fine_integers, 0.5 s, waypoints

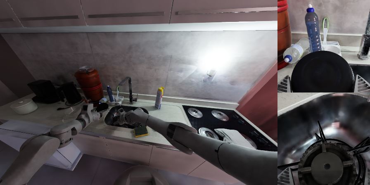R 589 222 -35, 50 43 -75, 65 -76 0, 119. L 542 339 172, 89 -7 -44, -7 -100 0, 105. Base. Camera 53 26 660, 84 -1 -54, 0 -100 0
58895,22218,-3543,-25631,-9443,-9579,11900,54165,33856,17157,26340,-951,16376,10540,0,0,0

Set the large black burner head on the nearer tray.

58860,22338,-3208,-25590,-9523,-9635,11183,54159,33867,17138,26357,-959,16377,9489,-1,-2,-2
